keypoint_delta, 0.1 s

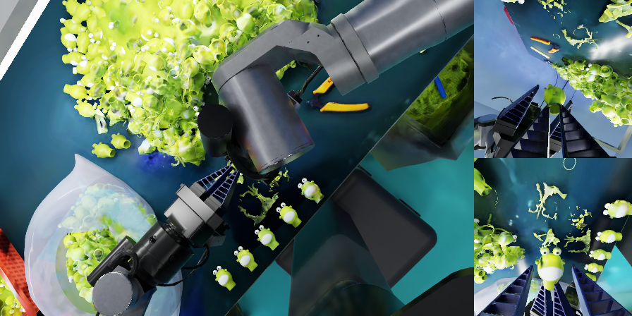R -108 633 -57, -19 96 -22, 75 -1 -66, 56. L -126 625 -74, 61 38 69, -77 48 42, 15. Camera 763, -19 98 -8, 98 19 0

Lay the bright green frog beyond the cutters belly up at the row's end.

R499500499498500506505501501 L500501499513494492489504507
